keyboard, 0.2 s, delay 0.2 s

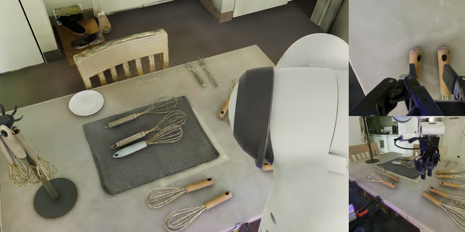R 306 849 552, 2 100 0, -10 0 100, 41. Camera 958, 0 77 63, 100 0 0

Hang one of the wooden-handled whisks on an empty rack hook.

> d9 f1 s2 e1
